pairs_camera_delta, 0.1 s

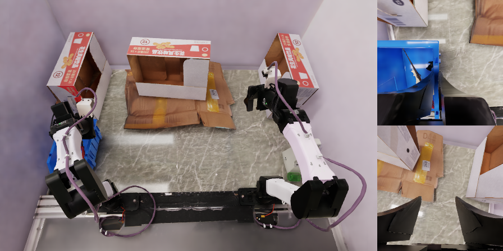R 272 -114 894, -24 -49 84, 97 -20 16, 83. L -409 28 928, -3 -10 99, 100 2 3, 12. Camera 943, 4 -50 -86

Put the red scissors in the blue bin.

R: position x=-9 y=+6 z=+2 rotation rx=+1.6 ry=+1.7 rz=-2.8 grip=-17 | L: position x=+0 y=-1 z=+0 rotation rx=+0.0 ry=+0.1 rz=-0.6 grip=+29
